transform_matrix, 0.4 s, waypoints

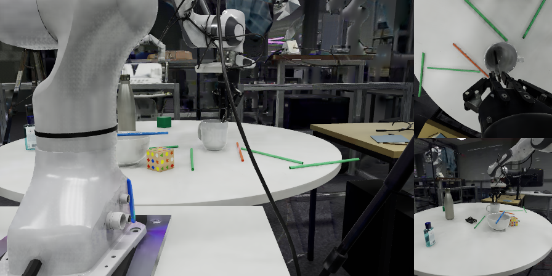R 677 -252 111, -6 7 -100, 75 66 0, 25. Camera -490 -190 262, 98 0 -19, 0 -100 0
matrix: -0.659 0.750 -0.057 0.677 0.747 0.661 0.067 -0.252 0.088 0.002 -0.996 0.111; gripper: 0.025

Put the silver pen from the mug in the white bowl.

matrix: -0.658 0.751 -0.056 0.681 0.748 0.660 0.069 -0.254 0.089 0.003 -0.996 0.112; gripper: 0.026
